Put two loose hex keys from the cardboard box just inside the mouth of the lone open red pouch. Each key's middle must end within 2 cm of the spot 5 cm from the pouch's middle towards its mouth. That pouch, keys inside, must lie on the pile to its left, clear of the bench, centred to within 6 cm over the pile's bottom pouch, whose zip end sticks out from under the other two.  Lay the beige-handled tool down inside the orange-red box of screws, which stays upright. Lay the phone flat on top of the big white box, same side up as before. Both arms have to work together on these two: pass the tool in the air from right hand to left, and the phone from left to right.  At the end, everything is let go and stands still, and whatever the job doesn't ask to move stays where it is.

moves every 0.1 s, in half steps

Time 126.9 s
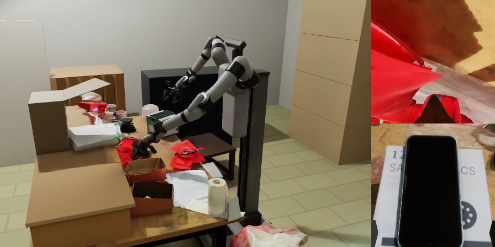C520 R469667811449566445426499567089e549568823 L427714681443582499554537425000e527624670

L498498523
L501500515
L499500513
L499498513
L499498513
L499498513
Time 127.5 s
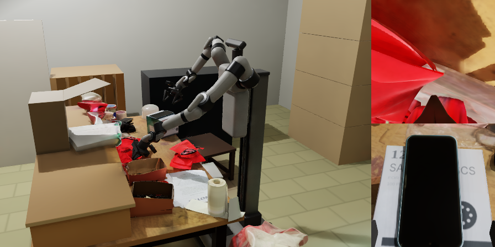C520 R469667811449566445426499567089e549568823 L427713682442582499554538425000e527624670

L501500509
L500500506
hold
hold
hold
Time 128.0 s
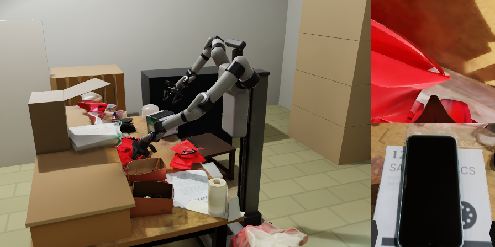C520 R469667811449566445426499567089e549568823 L427713683442582500554538425000e527624670

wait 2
L500500494
L502500488
L502502488
L502500484
L501500481
L503500482
L501498485
L499500485
L499498485
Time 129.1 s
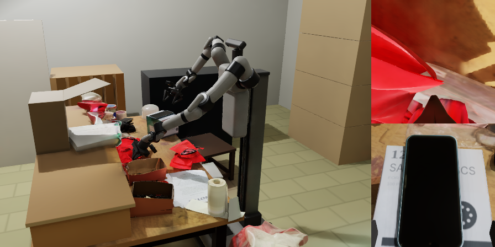C520 R469667811449566445426499567089e549568823 L427713683443582501554538425000e527624670

L501498487
L501498487
L500500489
L500500494
hold
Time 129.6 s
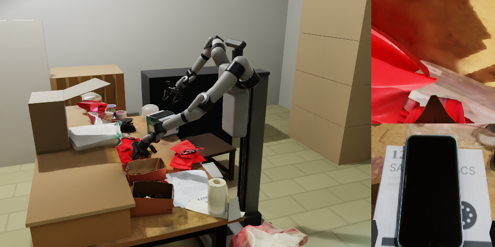C520 R469667811449566445426499567089e549568823 L427714682442582501554538425000e527623669

hold
L512500502493514495500
L525500507486528492500
L529498503482534491500
L525492507484536492500
L525492507484536492500
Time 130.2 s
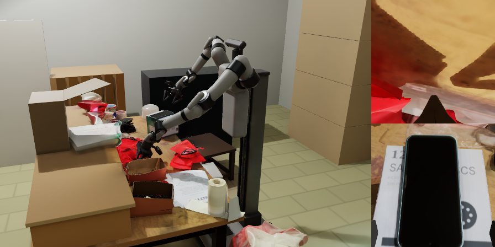C520 R469667811449566445426499567089e549568823 L434715683450587504536525410000e527621667

L526494510484534492500
L520496510487528495500
L513494511491522496500
L504494512494510498500
L498494516
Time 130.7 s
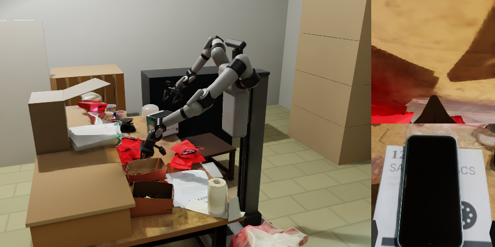C520 R469667811449566445426499567089e549568823 L439715685455589505520516403000e527618667

L497496518
L497496518
L495496518
L495496519
L496498516
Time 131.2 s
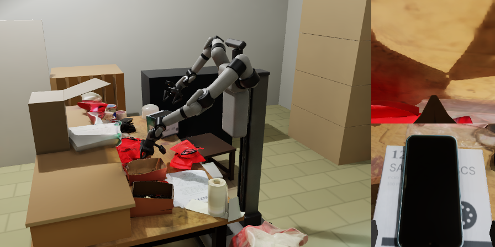C520 R469667811449566445426499567089e549568823 L438714687455589505520515403000e527618668

L498498516
L498498516
L499498515
L497498507
L498498506
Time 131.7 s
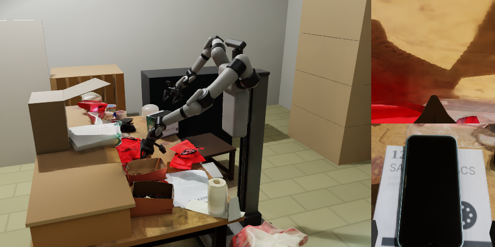C520 R469667811449566445426499567089e549568823 L438714689455589505520515403000e527618668

L498498506
L498498506
L498498506
L498498506
L499500504
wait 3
L499498504
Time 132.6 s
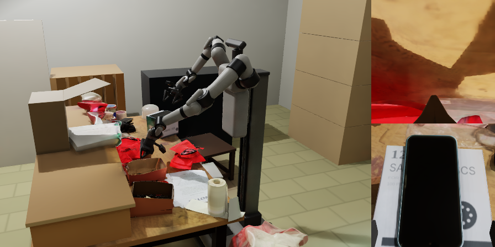C520 R469667811449566445426499567089e549568823 L438714689455589505520515403000e527618668

L496496509
L496496509
L497496514
L498496516
L498496516
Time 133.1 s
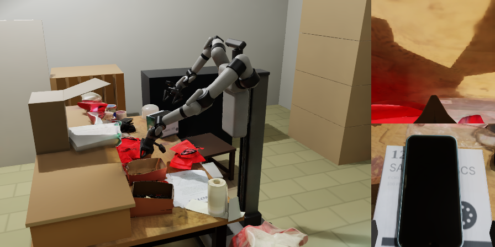C520 R469667811449566445426499567089e549568823 L438714690455589504520514403000e527618669

L495494518
L496492522
L497494520
L496496516
L498498512
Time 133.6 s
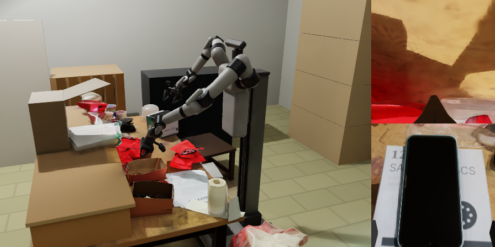C520 R469667811449566445426499567089e549568823 L437713692455589504520515403000e526618669

L500498506
hold
hold
R488506474502504494482 L501500496
R475510448504506489482 L502502490
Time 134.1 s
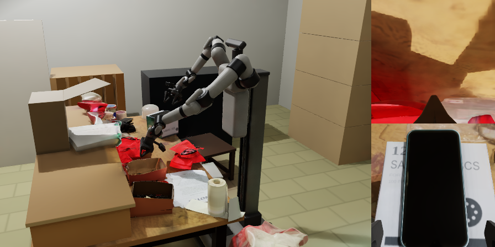C520 R469669808451569447428502569075e549568823 L437713693455589505519515403000e526618669

R465508429504506489492 L502502488
R471498453 L502502488
R476504457502504494483 L504502484
R470510450504508489482 L503504482
R460506431502506488491 L503504480
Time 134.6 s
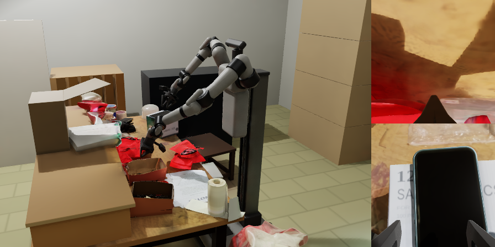C520 R462671795455575452432506573052e544570823 L438713692455589506519516403000e527618669

R473500447 L502502484
R478508457502504494482 L503502482
R470516454505508491482 L503502480
R461516434504504491491 L502502477
R461520429502504490493 L498502478502498501500
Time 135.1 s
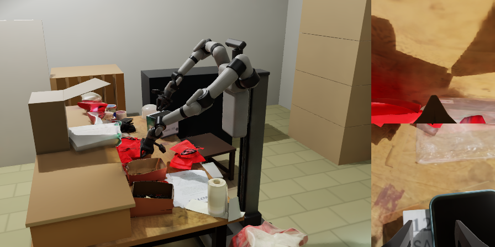C520 R455674781460579455435510575031e534574821 L438714690454589507519517403000e527618668

R463528441504506489492 L495502479504496500500
R463526452504506491500 L497504480
R467534453504504491494 L494504487506496500500
R464540454504504491494 L489504496511494500500
R464536454504504491500 L492506493510494497500
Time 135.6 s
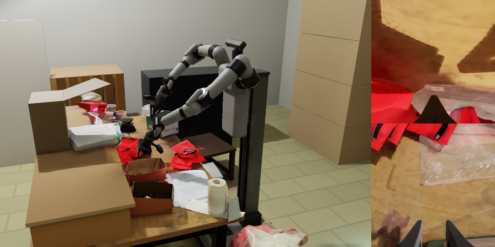C520 R446679769463583458438512578019e521581817 L434712686453588509522522405000e526618670

R467538453504504491494 L493508495510494497500
R463540456504506491494 L492506499511494500500
R465540457501504492500 L494508500509494499500
R466540455501504492500 L495510496510494497500
R467540457504506491500 L497510497510494497500
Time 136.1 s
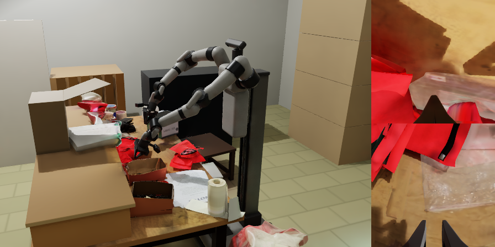C520 R435689758469587461442515580012e508591808 L430712685451586514529531409000e523620674

R470538456503504493500 L498512499510494497500
R484524470 L501510503506498496500
R488522480501502496488 L504510500
R484520485504504495488 L508510501
R479518488503504497500 L506506500
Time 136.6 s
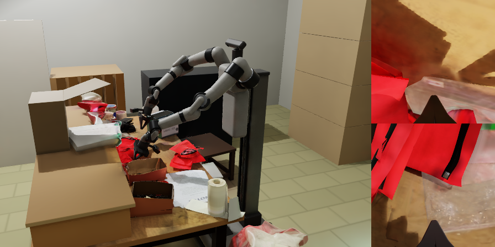C520 R430694751471588463445516582000e502598801 L430714685452586516531534411000e524624673

R487516478 L504502500
R491516486501502496500 L503502497
R493514495 L502502494
R492510493 L502504494
R494508493
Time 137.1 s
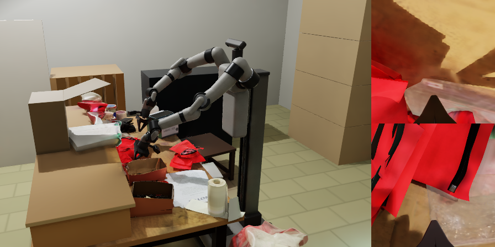C520 R428696747472589464445517582000e499601797 L430714685453587516531533411000e524624673

R495510496
R494510498501502496500
R493508497
R495504496
R501504496
